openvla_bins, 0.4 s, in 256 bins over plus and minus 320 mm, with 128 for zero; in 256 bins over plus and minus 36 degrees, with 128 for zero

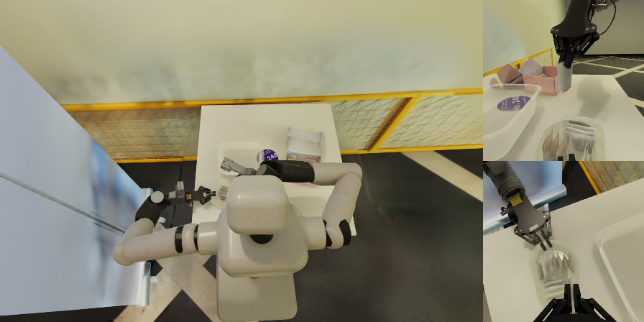R -37 97 1198, -52 18 84, 39 -82 42, 2. L -137 161 1296, 97 -10 22, 19 88 -45, 7. Camera 1290, -2 -46 -89

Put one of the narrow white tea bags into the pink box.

143 117 121 129 140 153 0 128 128 128 128 128 128 26
